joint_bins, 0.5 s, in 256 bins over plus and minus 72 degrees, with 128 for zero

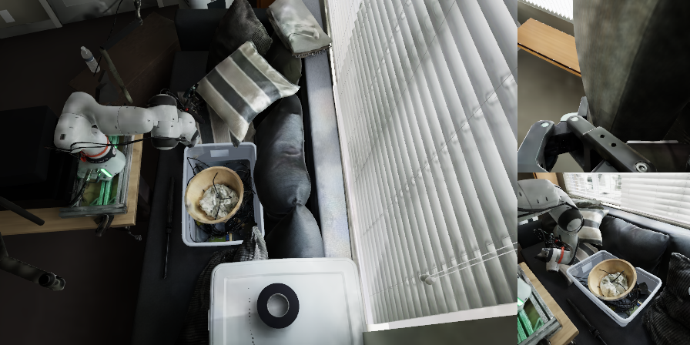R joints -5 85 30 -113 123 87 36, 417 464 295, 57 76 31, 46 2 -89, 81. Camera 660 -790 1707, 2 45 -89, 100 -6 0

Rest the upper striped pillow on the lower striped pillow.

130 127 127 128 130 127 128 129
